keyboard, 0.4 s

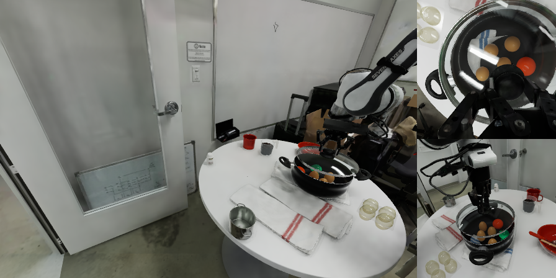R 547 392 651, 0 100 -1, -83 1 56, 46. Camera 582, 0 45 89, 100 -1 0

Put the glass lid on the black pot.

> a2 f13 k1 l2 x41
